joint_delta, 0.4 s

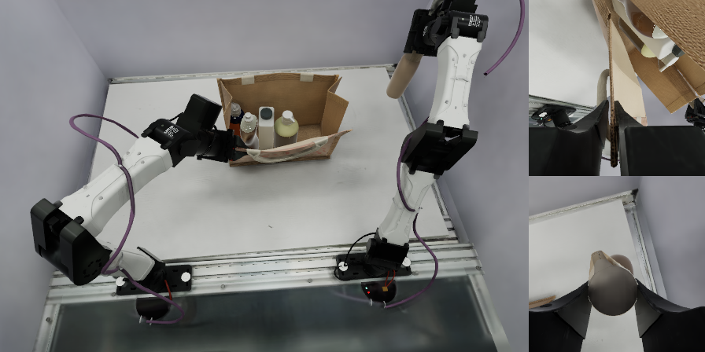R joints -17 127 149 -61 -2 -2, 528 -463 293, 75 -18 -63, -24 -97 0, 48. L joints -36 83 73 -46 5 -108, 281 40 207, 40 -41 -82, 83 -23 52, 6. Camera -142 7 866, 46 -3 -89, -7 -100 -1

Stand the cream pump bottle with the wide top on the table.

R487427136759492490456 L500500500500500500494
